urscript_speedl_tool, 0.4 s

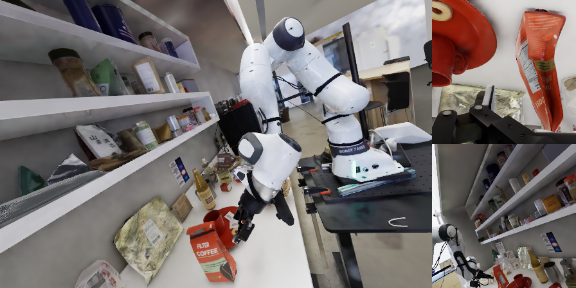R -83 384 421, -68 72 14, -17 3 -98, 88. Camera 547, -8 20 98, 93 36 0

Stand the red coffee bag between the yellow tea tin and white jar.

speedl(in_tool([0.017, 0.017, 0.017, -0.07, -0.04, -0.03]), a=5)
rq_move(0)
